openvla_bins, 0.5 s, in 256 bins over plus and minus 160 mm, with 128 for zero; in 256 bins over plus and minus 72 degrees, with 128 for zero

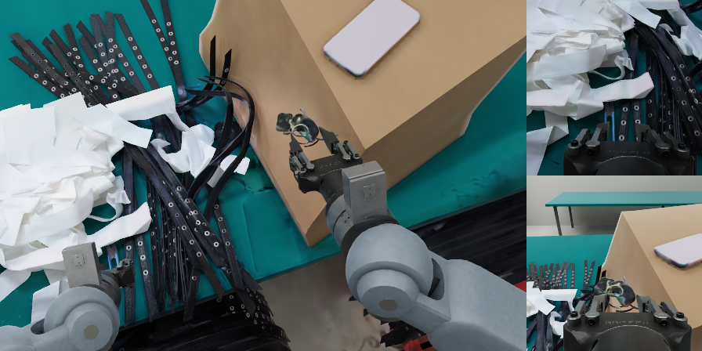R 66 -60 864, -25 -56 79, 96 -25 13, 43. L -272 163 1047, -11 -11 99, 98 -20 9, 37. Camera 1125, 0 -43 -90

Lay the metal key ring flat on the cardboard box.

217 63 131 123 130 129 0 120 142 137 126 127 125 91
